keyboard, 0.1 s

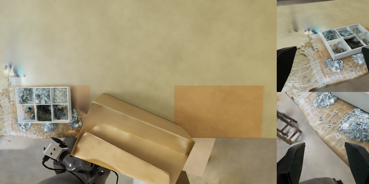R -437 907 -341, -82 46 33, 51 35 78, 49. L -660 723 -362, 35 28 90, 93 -2 -36, 82. Camera 950, -4 99 -11, 100 4 0

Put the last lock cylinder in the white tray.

R> d24 f1 s7 k2 e2
